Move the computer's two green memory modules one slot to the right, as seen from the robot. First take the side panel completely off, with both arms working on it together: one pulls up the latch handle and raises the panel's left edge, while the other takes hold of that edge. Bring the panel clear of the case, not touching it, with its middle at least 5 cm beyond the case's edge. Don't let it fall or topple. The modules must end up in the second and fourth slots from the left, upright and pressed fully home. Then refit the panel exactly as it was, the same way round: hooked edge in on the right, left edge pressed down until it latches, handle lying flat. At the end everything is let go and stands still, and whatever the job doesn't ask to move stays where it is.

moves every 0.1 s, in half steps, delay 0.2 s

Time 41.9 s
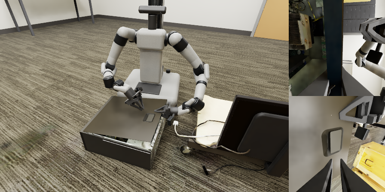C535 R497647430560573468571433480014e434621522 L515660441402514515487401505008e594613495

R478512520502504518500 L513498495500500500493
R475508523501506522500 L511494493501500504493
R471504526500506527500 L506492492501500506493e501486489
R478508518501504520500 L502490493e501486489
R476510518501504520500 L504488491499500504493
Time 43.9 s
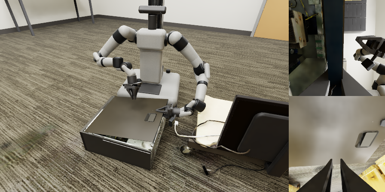C535 R483640446508591459593479471014e418606530 L517658441402504517496400502007e594611493

R477502508499504515500e479448497 L498468492498500507494e507484494
R474496502498504515500 L498470492498500507494e506484492
R478496501499504513500 L500470492500500506494
R483500508500502510500e487460499 L499472494500500508494
R482502509499504511500e485448498 L498472492500498508494
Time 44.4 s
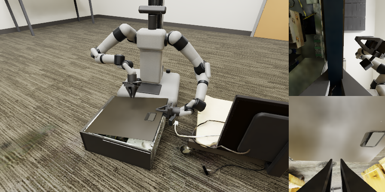C535 R481639447500591458594486469014e415598530 L517657441402503518497400502007e595610493

R476498502497504513500 L498470492500498508494
R477500498499504511500 L499468494500500508494
R485502499501502506500 L497466495500500508494
R488506501e493458496 L496462493500500510494
R486506501e493450496 L496460493499500511494
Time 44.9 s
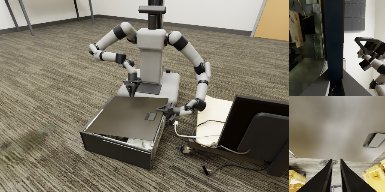C535 R480638448496590458595490469014e413592529 L517656441402503518497400501007e595609493

R478500493498504507500 L496460493499500511494
R478502493499506504500 L496460493499500511494
R490506500 L494462491500500510494
R492504500 L494464491500500510494
R494502500 L494466491500498510494
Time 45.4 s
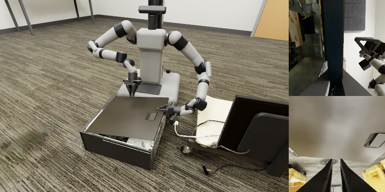C535 R480637449494590457595491469014e413587528 L518655441402503518497400501007e596609493

L496466491500498510494
L494466491499500511494
L494470491499500511494
L494472493498500509494
L494474491498498509494
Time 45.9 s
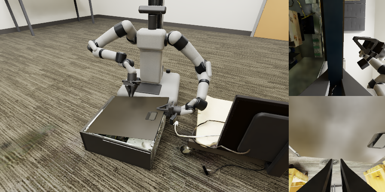C535 R479638448493590458594492468014e412586528 L518655441402503518497400501007e596608493

L494478493498498507494
L495486497
L496496501
hold
hold
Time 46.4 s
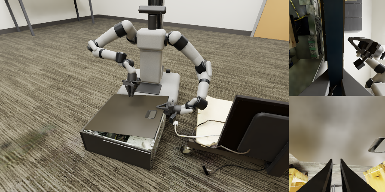C535 R479638448493590458594492468014e412586528 L518651440402500518501400501007e596608493

L498492492500498502494
L495482487501494504494
L493476479501492504494
Re499472496 L496484484
Re499466494 L492494483500494498494
R497494497 L485500479500490498493
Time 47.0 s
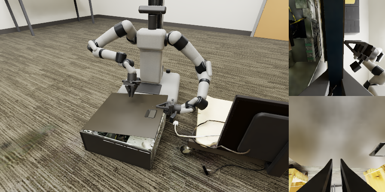C535 R479639449493590458594492468014e412586528 L517648438401497514503400500008e596608493

R501496498 L479498472498486500493
L476496471499486504493
Re501470496 L483500482499490502493
Re501468496 L484504483500490500493
L482506478500488500493
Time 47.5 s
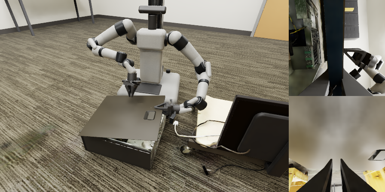C535 R479638448493590457594492468014e412582528 L513646433400497507504400501008e595609493

L477502475500488500493
R498504500 L473498476501488504493
R498504500 L481500480499490502493
Re501472498 L481504482500490500493
Re503470495 L479508483502490500493
